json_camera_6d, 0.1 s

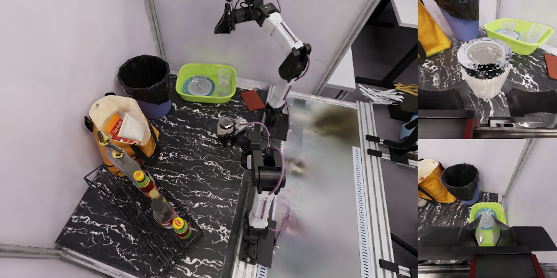R 37 -522 978, -96 5 28, 11 -85 52, 23. L 83 -37 1046, -64 -61 47, 77 -54 35, 79. Camera 972, 0 -52 -86
{"right": {"position": [0.037, -0.522, 0.978], "rotation": [-0.266, -0.531, -0.804, 0.107, -0.846, 0.523], "gripper": 0.023}, "left": {"position": [0.083, -0.037, 1.046], "rotation": [-0.041, -0.581, -0.813, 0.765, -0.542, 0.348], "gripper": 0.079}}

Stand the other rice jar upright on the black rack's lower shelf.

{"right": {"position": [0.037, -0.521, 0.977], "rotation": [-0.266, -0.533, -0.803, 0.108, -0.845, 0.524], "gripper": 0.024}, "left": {"position": [0.049, -0.012, 1.017], "rotation": [-0.074, -0.563, -0.823, 0.630, -0.666, 0.399], "gripper": 0.038}}
